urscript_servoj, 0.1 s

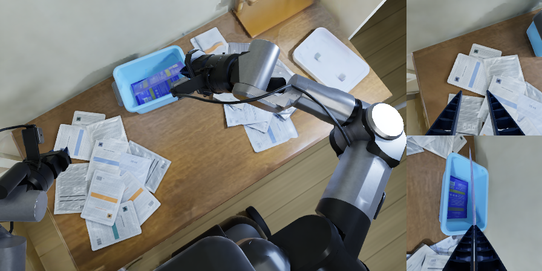R joints -40 -72 25 -108 111 -56 36, 517 -234 252, 60 33 -73, 78 -5 62, 1. L joints -42 46 -24 -96 48 72 75, 532 200 159, 54 -20 -82, -34 -94 0, 39. Camera 191 -97 1009, 18 -11 -98, -53 -85 0
servoj([-0.6963, -1.2625, 0.4381, -1.8812, 1.9339, -0.9737, 0.6284]) # right
rq_move(253) # right
servoj([-0.7415, 0.8058, -0.4238, -1.6703, 0.8436, 1.2484, 1.3046]) # left
rq_move(157) # left

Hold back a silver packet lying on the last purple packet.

servoj([-0.8336, -1.1198, 0.4846, -1.5770, 1.8580, -1.0159, 0.5326]) # right
rq_move(255) # right
rq_move(154) # left
